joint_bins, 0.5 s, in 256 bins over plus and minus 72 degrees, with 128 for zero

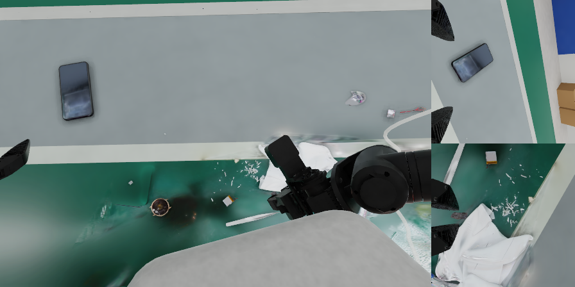R joints 90 -132 -52 -129 -118 20 -51, 277 -125 35, 19 12 -97, 54 -84 1, 20. L joints 11 15 44 -132 -19 55 -80, 383 438 207, 76 -31 -57, -38 -93 1, 92. Camera 153 28 851, 30 0 -95, 0 -100 0

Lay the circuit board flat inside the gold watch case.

131 126 129 131 130 126 129 56 128 128 128 128 128 128 128 255
